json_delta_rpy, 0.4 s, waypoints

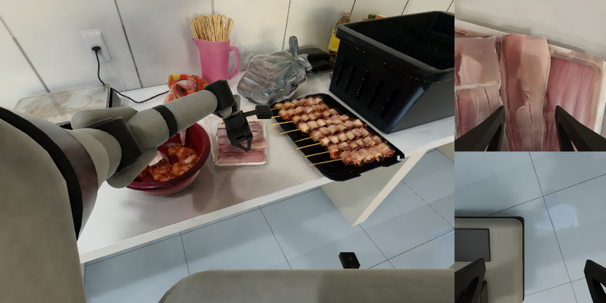R 236 -282 -252, 29 -1 -96, 0 -100 1, 89. L 594 7 41, 5 -36 -93, -99 -15 1, 46. Base. Camera 66 60 541, 70 1 -71, 0 -100 -1

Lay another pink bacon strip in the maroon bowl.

{"right": {"position": {"x": 0.1, "y": -0.2, "z": 0.1}, "rotation": {"roll": 0.1, "pitch": 0.3, "yaw": -0.3}}, "left": {"position": {"x": 0.9, "y": -1.3, "z": -6.5}, "rotation": {"roll": 0.2, "pitch": -0.3, "yaw": 0.2}, "grip": 0.53}}
